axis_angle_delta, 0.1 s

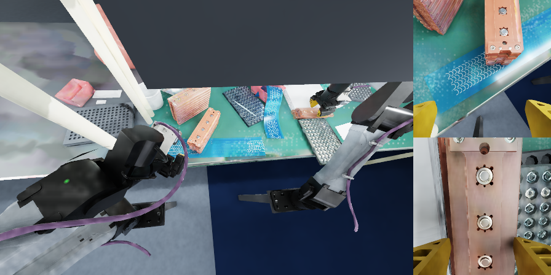R 399 -562 60, -8 -21 -97, -100 1 8, 55. L 188 158 155, 52 -33 -79, -53 -85 0, 80. Camera 44 71 557, 42 -8 -90, -8 -100 5

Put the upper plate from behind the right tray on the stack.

right position: 0.3 3.0 7.0; rotation: -0.43 -0.68 0.59 5.2; gripper: 1.4
left gripper: 8.2
